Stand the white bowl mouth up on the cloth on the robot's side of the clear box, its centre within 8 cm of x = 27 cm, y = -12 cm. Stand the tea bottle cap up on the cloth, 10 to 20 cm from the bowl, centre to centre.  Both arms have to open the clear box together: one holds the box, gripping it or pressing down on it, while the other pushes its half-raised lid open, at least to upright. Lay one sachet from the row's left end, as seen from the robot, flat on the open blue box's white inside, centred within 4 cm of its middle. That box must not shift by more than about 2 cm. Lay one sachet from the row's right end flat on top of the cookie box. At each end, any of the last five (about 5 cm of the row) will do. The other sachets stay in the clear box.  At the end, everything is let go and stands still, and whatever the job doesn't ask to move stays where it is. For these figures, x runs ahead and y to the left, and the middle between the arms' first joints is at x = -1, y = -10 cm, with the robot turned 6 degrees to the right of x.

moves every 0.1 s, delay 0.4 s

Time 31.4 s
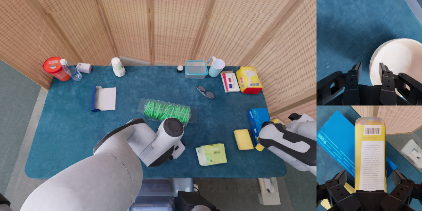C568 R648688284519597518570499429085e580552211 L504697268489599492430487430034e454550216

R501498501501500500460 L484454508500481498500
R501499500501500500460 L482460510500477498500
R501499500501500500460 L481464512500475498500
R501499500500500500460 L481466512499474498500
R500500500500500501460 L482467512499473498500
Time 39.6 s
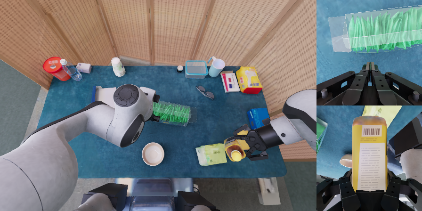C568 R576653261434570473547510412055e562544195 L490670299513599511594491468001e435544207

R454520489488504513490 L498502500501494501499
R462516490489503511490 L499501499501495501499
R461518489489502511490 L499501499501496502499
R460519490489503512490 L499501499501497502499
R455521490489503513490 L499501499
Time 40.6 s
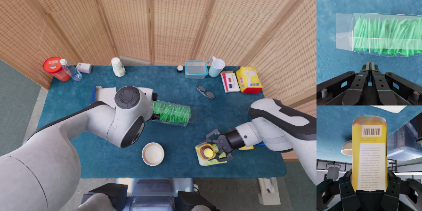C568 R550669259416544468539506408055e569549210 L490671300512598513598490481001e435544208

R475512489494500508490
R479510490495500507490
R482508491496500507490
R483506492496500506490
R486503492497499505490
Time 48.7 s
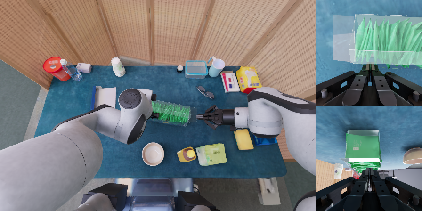C568 R552676303415550516482499402001e573555221 L489682305511598514598491481001e443547217

L500510500
L500510500
L500510500
L500510500
L500510500
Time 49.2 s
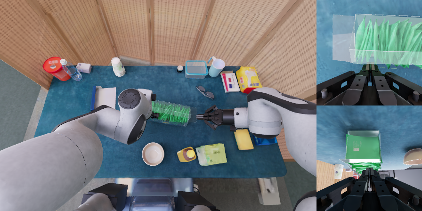C568 R552677303415550516481499402001e573555221 L489682305512598514598491482001e443547217

R501500501 L500510500
R502500502 L500510500
R502499502 L500510500
R498499502 L500510500
R493499502 L500510500
R482500503 L500510500
R472500504 L500510500
R466501504 L500510500
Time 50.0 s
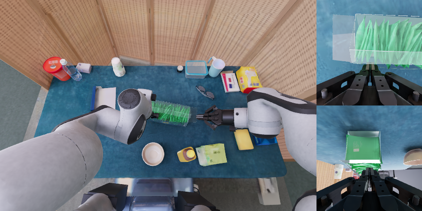C568 R552677303415550516482500402001e573555221 L489682305512598514598491482001e443547217

R464501503 L500510500
R471498504 L500510500
R480495506 L500510500
R490488511 L500510499
R497481516498501498499 L500510499
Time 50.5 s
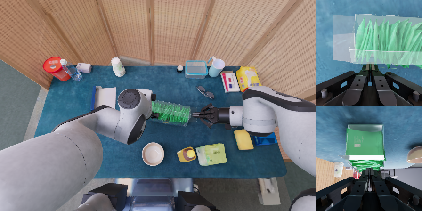C568 R546676305414549516482501402001e571555222 L489682305512598514598491482001e443547217

R500476522498502498499 L500510499
R501474525 L500510499
R501477526 L500510499
R501481527497499499499 L500510499
R501487526497498500499 L500509499
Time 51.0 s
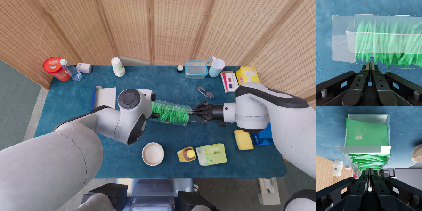C568 R541674310414549517482502402001e570555222 L489682305512598514598490482001e443547217

R502493526496498500499 L500509499
R501499521496498500499 L500509499
R500502516496498500499 L500509499
R498502508496497501499 L500510499
R497501503496497500499 L500510499
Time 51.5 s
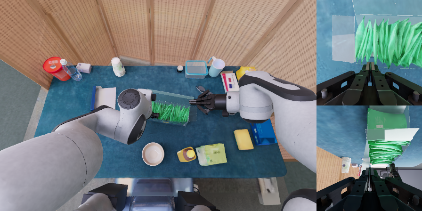C568 R543667321416550520479503402001e569556223 L489682305512598514598490482001e443547217

R497499496496496499499 L500509499
R497498491497495498499 L500509499
R498496482499491494499 L500509499
R499495475501488492499 L500509499
R499493471503484488514 L500509499
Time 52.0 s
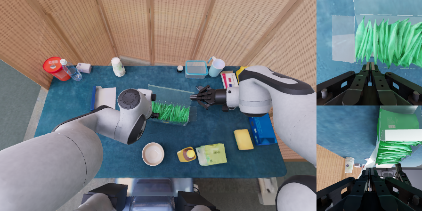C568 R544668326415550520479503402001e571558227 L489682305512598514598490482001e443547217

R498492468505481485511 L500509499
R496494469506480483508 L500509499
R495496471507479482500 L500509499
R495499475507479482500 L500509499
R496502479508480481500 L500509499
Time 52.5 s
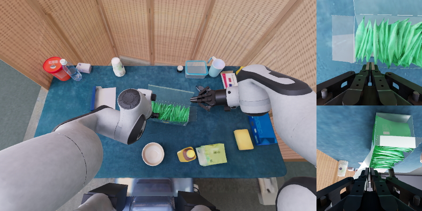C568 R545669323417555513488506401004e570558226 L489682305512598514598490482001e443547217

R497504481508480481500 L500509499
R497504482509480481500 L500509499
R497504482509480481500 L500509499
R498503483509480480500 L500509499
R498503483509480480500 L500509499
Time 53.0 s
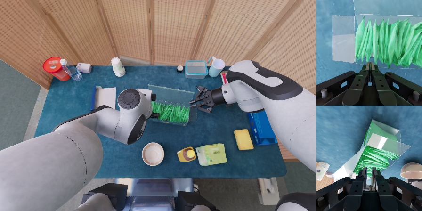C568 R543669317429570498518515403012e566555223 L489682305512598514598490482001e443547217

R498502483509480480500 L500509499
R498502483509480481500 L500509499
R499502482509480481500 L500509499
R500502483509480481500 L500509499
R500502483509479481500 L500509499
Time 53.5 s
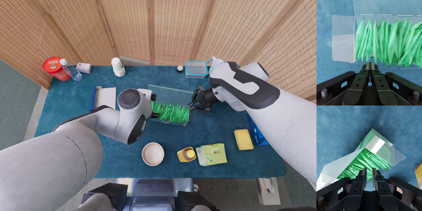C568 R542671314447584491544519412012e561553221 L489682305512598514598490482001e443547217

R499502484510479481500 L500509499
R498502485510480481500 L500509499
R497503487509481482500 L500509499
R497503489508483484500 L500509499
R498502490507486487500 L500509499
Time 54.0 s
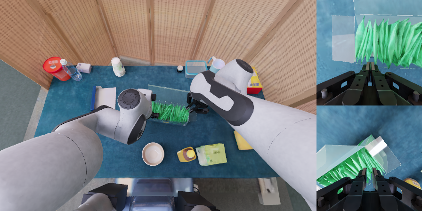C568 R541674312469594490568515429012e557551217 L489682305512598514598490482001e443547217

R498502492507489488500 L500509499
R498501493507490488500 L500509499
R499500493506492489500 L500509499
R498499493505494491500 L500509499
R499498493504495493500 L500509499
